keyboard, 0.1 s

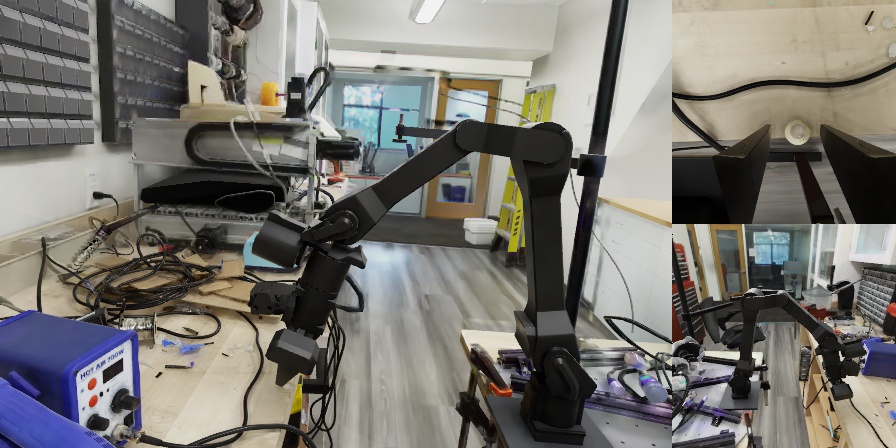R -52 348 595, -31 95 3, 9 -1 100, 44. Camera 381, 1 21 98, 100 -6 0

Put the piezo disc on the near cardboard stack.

> f1
